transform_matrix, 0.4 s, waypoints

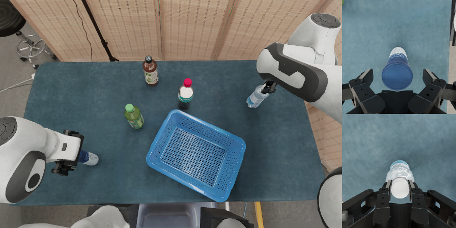R 589 -346 183, -2 -4 -100, -95 31 0, 28. L 244 367 164, 0 0 -100, -100 -1 0, 85. Camera 178 14 850, 36 3 -93, 10 -100 1
right matrix: -0.312 -0.950 -0.015 0.589 -0.949 0.313 -0.037 -0.346 0.040 0.003 -0.999 0.183; gripper: 0.028
left matrix: 0.008 -1.000 0.003 0.244 -1.000 -0.008 0.004 0.367 -0.004 -0.003 -1.000 0.164; gripper: 0.085

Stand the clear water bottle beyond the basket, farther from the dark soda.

right matrix: -0.305 -0.952 0.002 0.585 -0.952 0.305 0.000 -0.344 -0.001 -0.002 -1.000 0.171; gripper: 0.000
left matrix: 0.007 -1.000 0.001 0.243 -1.000 -0.007 0.002 0.365 -0.002 -0.002 -1.000 0.162
